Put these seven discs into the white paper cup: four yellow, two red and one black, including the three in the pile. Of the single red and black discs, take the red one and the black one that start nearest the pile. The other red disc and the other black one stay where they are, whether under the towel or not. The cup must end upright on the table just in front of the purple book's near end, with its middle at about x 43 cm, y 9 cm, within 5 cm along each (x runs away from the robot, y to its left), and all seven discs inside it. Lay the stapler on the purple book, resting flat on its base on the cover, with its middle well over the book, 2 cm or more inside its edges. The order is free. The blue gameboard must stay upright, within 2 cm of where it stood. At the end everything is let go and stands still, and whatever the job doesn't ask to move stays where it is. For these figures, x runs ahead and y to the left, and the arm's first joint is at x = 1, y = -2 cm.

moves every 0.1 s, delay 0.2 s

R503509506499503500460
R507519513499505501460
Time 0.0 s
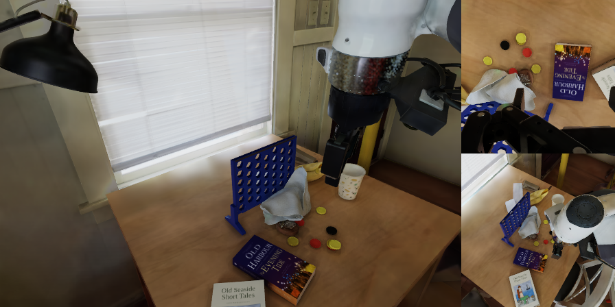C528 R548563354506597522441521422089e660473318

R510529520498508502463
R512536525497510503472
R513538527497511503481
R513538526497512503490
R512538524497512503500
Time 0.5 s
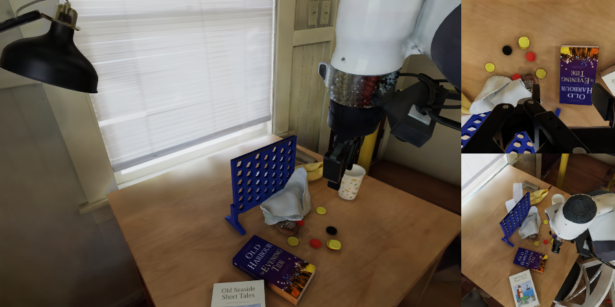C528 R551573360507598520435519427050e659473319

R511537524497512503500
R511537524497512503500
R511537524497512503500
R512537525497512504500
R512538525497512504500
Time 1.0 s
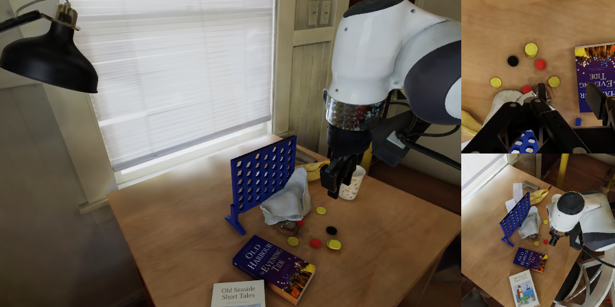C528 R556587370507599515425515436048e655473323

R512538525497512503500
R512538525497512503500
R511537525497512503500
R511537525497512503500
R511538525497512503500
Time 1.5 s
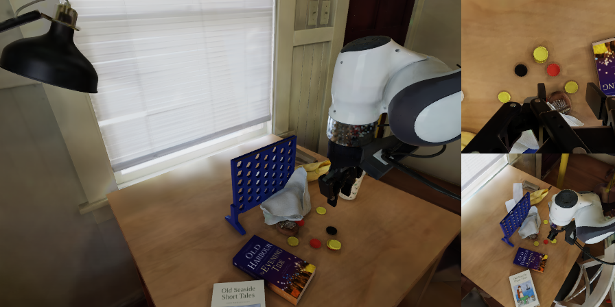C528 R562601379506599511417511446048e649473329

R511538525497512503500
R510538526497512503500
R510538526498512503500
R510539526498512503500
R511539526497512503500
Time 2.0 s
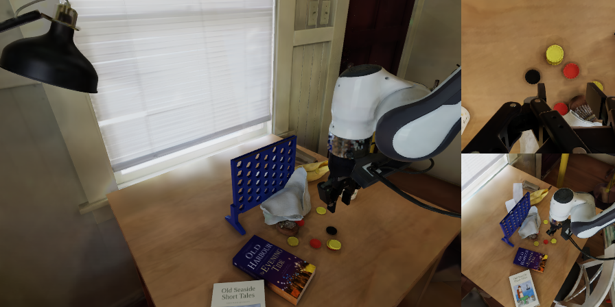C528 R566614388504600506410507457048e642475337

R511539526497512502500
R510537525497511502500
R505527519498509502500
R501525517498508502500
R499522514498507502500
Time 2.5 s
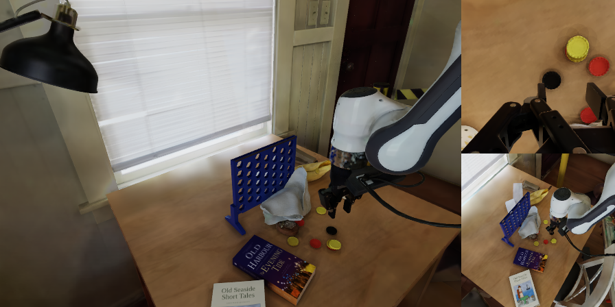C528 R572628396503600503405504469048e635479346

R498521513499507502500
R499519512499507502500
R498513510499505502500
R497511508499505502500
R496509507499504502500
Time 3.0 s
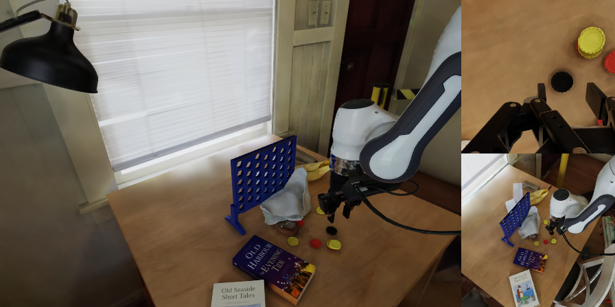C528 R573635399502600501403502474048e631482352

R496509506500504502500
R496510506500504501500
R497511506500504501500
R497511506499504501500
R497508506500504501500
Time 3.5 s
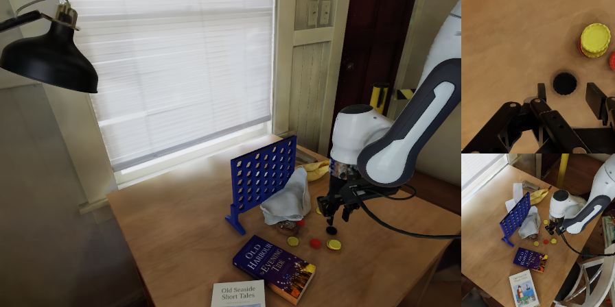C528 R573639400501600500403501477048e629484354

R497505506500503501500
R497502505
R497501505
R497500505
R497500505
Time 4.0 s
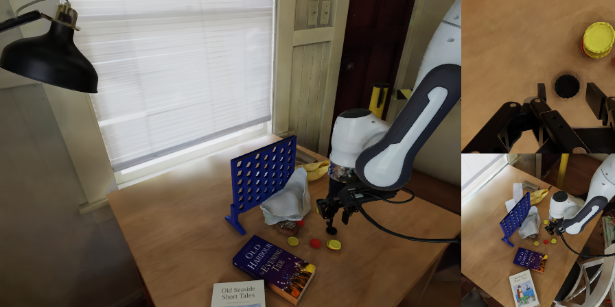C528 R573641400501600500402501479048e628485356

R497500504
R498501503
hold
hold
hold
hold
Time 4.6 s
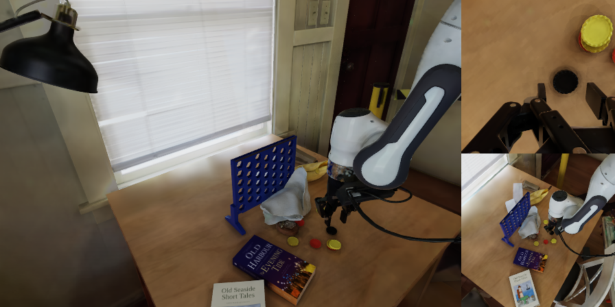C528 R573641402500600500402500480048e627486356

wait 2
R498503499
R497506498
R496511498
R497513498
R497514498
R497512499
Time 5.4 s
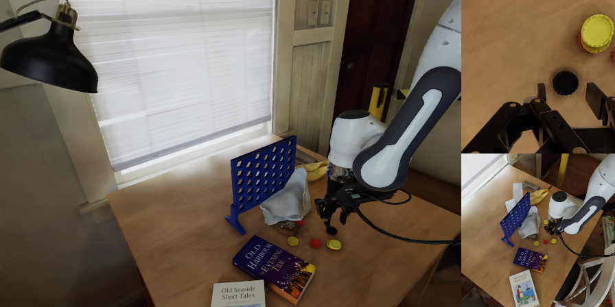C528 R572643401500600500402500481048e626487357

R497511499
R498510500
R498510500
R499508500
R499506500
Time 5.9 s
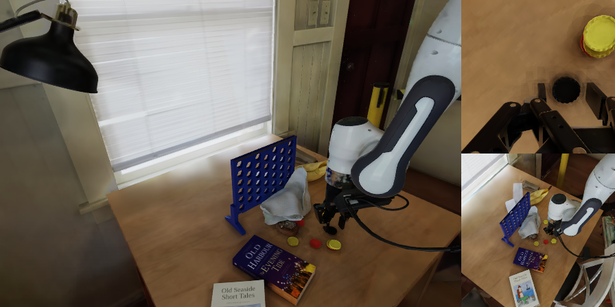C528 R572647401500600499402500481048e624489360

R499503500
hold
hold
hold
hold
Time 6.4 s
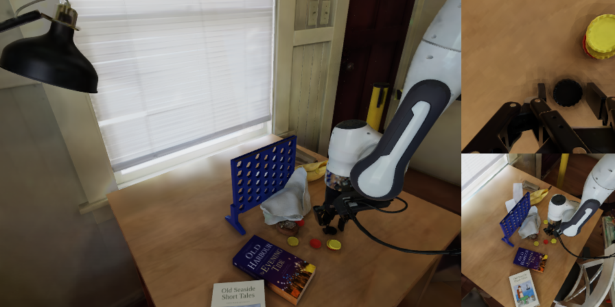C528 R572648401500600499402500481048e623490360

hold
hold
hold
hold
hold
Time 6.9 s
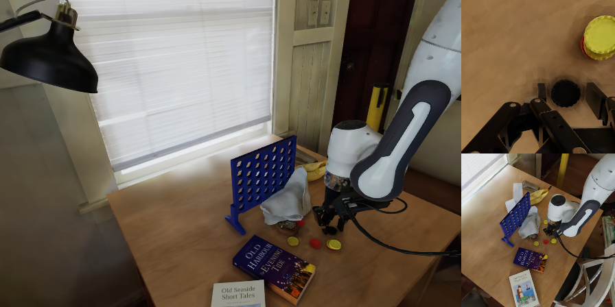C528 R572648401500600500402500480048e622490360

hold
hold
R500500500500500500465
R500500500500500500465
R500500500500500500468
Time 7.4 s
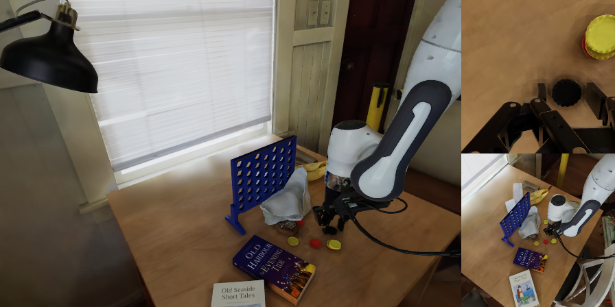C528 R572648401501600500402501480046e622490360

R500500500500500500477
R500500500500500500483
R500500500500500500483
R500500500500500500483
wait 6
R500486500500498500490
R500473500500496500490
R504451504499491500490
R508432507499485500490
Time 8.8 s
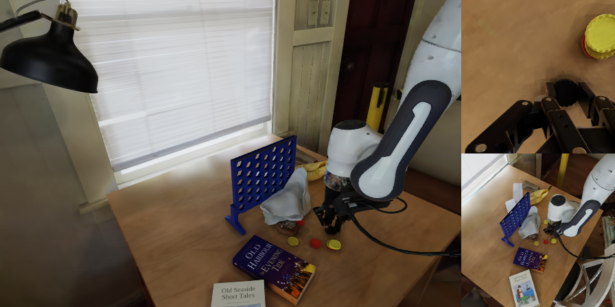C528 R571647402500600501402500480030e625488359

R515427514499484500490
R521430519499484500490
R526444520498486500490
R527457520497487500490
R527470522497487500490
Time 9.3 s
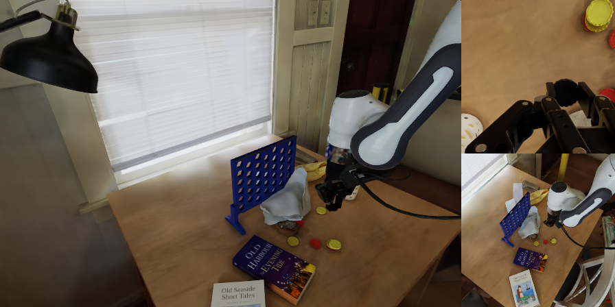C528 R574627410501600502407501464030e634481352

R526477525497487501490
R526484528497487501490
R526487530497487501490
R526489531497488501490
R524490532497488501490
